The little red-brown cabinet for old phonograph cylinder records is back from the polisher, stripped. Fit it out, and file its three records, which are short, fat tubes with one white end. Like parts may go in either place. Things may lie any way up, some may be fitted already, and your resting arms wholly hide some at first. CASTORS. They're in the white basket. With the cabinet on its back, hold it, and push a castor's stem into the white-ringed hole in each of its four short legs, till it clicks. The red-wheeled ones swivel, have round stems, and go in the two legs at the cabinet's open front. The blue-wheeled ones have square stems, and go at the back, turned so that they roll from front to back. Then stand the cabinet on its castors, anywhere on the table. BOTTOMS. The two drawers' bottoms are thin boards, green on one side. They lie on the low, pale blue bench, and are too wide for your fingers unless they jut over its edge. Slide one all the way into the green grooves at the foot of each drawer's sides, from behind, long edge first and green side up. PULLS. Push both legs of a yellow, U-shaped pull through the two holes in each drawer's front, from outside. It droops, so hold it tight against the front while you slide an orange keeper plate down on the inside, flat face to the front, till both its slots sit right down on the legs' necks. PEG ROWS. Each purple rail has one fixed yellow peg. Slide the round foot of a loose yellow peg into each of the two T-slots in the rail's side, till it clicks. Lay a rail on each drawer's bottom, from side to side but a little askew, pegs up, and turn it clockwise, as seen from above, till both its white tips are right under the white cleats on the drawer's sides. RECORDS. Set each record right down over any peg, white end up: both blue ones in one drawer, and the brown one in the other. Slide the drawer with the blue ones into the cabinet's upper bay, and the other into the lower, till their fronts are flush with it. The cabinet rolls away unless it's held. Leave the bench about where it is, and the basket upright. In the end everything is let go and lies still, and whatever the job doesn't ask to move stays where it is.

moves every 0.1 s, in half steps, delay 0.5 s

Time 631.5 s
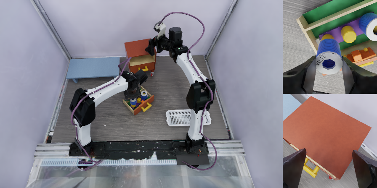C560 R514655432429530564566495575076 L481704367487594531596505528043

R502504499
R500504500
R500504500
R500504500
R502504499
R502504499
R500504500
R500504500
R500504500
R502504499
R502504499
R502504499
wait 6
L499504498
L501508497
L498508496
L501504497
hold
L505498502
L505498502
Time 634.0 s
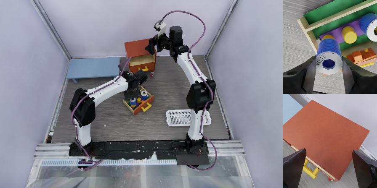C560 R514654432429529564566495575076 L481705367486594531596505528043

L503500503
hold
hold
hold
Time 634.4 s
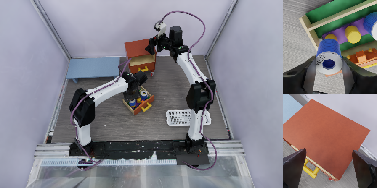C560 R514654432429529564566495575076 L480706366485594530596506527043

hold
hold
hold
L503504501
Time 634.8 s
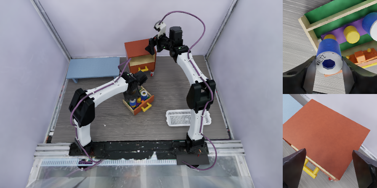C560 R514654432429529564566495575076 L480706366486594531596505527043

L503506503
L506508504
L506512504
L506516504
L506520504
L502524499
L498530496
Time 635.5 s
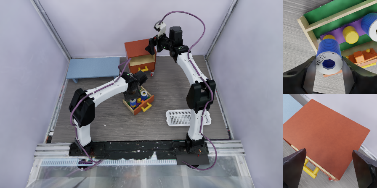C560 R514654432429529564566495575076 L480706366486594531596505528043

L498528496
L502518499
L503510503
L503508503
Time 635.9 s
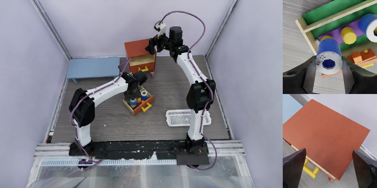C560 R514654432429529564566495575076 L481706367487594532596504528043

L503510501
L503510501
L502510499
L502510499
